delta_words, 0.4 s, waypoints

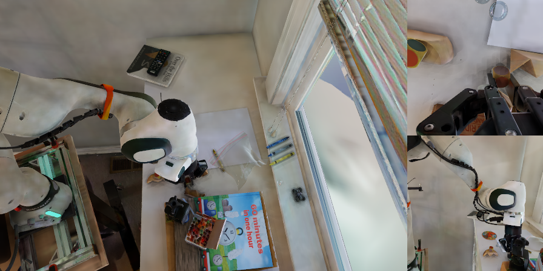R -44 832 258, 5 98 -17, 95 0 31, 19. Camera 850, 1 89 46, 100 -1 0

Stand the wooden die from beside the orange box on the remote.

R left 2 up 44 away 21 ccw 3 close 19
